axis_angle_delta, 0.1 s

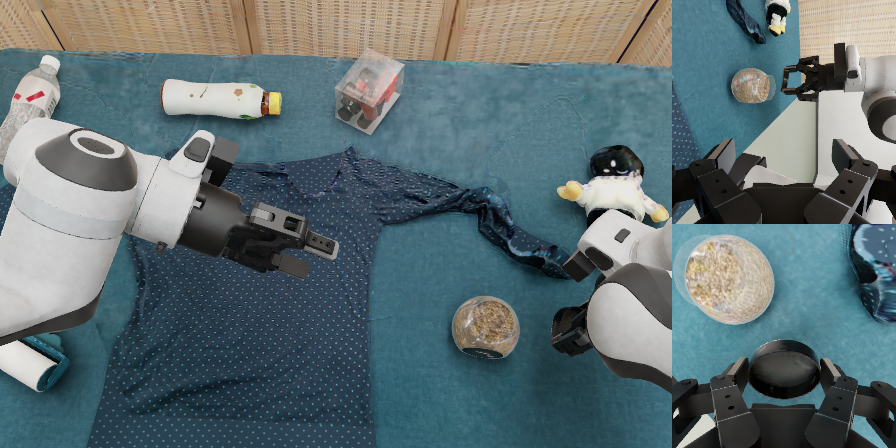R 330 -370 95, -5 16 -99, 76 -64 -14, 61. L 337 -22 232, -13 -91 -40, -6 -40 92, 85. Camera 87 -69 867, 43 4 -90, 9 -100 0

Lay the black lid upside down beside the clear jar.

right position: 0.2 -1.1 -1.4; rotation: -0.82 0.44 -0.37 9.6; gripper: 2.1
left position: -0.1 3.5 0.7; rotation: 1.00 0.06 -0.01 3.0; gripper: 8.5
